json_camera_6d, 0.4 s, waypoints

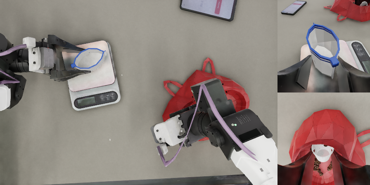R 146 72 683, -31 10 95, -33 -94 -1, 34. L -140 -82 641, 99 -4 12, 4 100 -2, 49. Camera 706, 9 -2 -100
{"right": {"position": [0.146, 0.072, 0.683], "rotation": [-0.894, 0.314, -0.320, -0.328, -0.945, -0.011], "gripper": 0.034}, "left": {"position": [-0.140, -0.082, 0.641], "rotation": [0.117, -0.026, -0.993, 0.041, 0.999, -0.022], "gripper": 0.049}}

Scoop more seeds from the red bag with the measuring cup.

{"right": {"position": [0.132, 0.084, 0.679], "rotation": [-0.797, 0.307, -0.521, -0.355, -0.935, -0.007], "gripper": 0.024}, "left": {"position": [-0.140, -0.082, 0.641], "rotation": [0.118, -0.028, -0.993, 0.042, 0.999, -0.023], "gripper": 0.045}}
